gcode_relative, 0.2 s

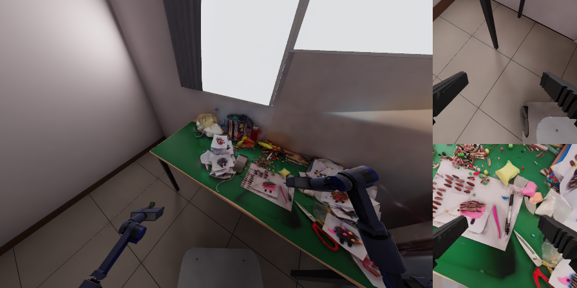R 503 -404 138, 46 -11 -88, -16 -99 3, 82. L 463 437 -138, 56 1 -83, 1 -100 0, 82. Base. Camera 176 -1 746, 72 3 -69, 2 -100 -2

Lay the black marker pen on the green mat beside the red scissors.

T1 G91 G1 X22.4 Y-27.2 Z-29.7 A0.4 B7.2 C-4.7 S81.9
